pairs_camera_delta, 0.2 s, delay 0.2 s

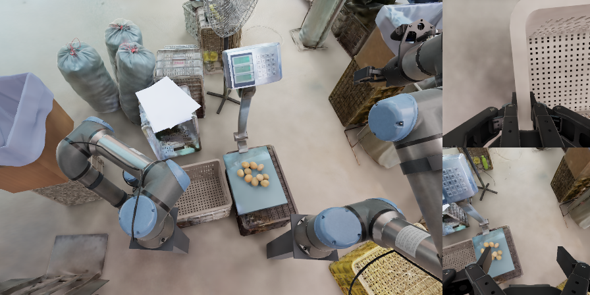R 440 -191 685, 3 -4 100, 100 7 -3, 87. L -468 285 1470, -1 47 88, 99 -15 9, 17. Camera 1708, 1 -47 -88

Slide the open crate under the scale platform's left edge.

L: position x=+12 y=+5 z=-2 rotation rx=+0.0 ry=-0.4 rz=-0.7 grip=-17
